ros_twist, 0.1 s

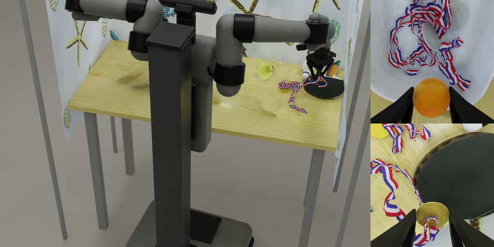R 471 -376 86, 0 0 -100, 87 -49 0, 37. L 328 207 96, 2 2 -100, -100 8 -2, 39. Base. Camera -1504 -575 1332, 74 28 -61, 35 -94 0

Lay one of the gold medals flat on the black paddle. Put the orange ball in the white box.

right_twist: {linear: {x: 0.008, y: 0.010, z: -0.147}, angular: {x: 0.06, y: 0.07, z: 0.02}}
right_gripper: {position: 0.024}
left_twist: {linear: {x: -0.044, y: -0.048, z: -0.222}, angular: {x: -0.09, y: 0.17, z: 0.06}}
left_gripper: {position: 0.034}
cmd_vel: {linear: {x: 0.000, y: 0.000}, angular: {z: 0.00}}
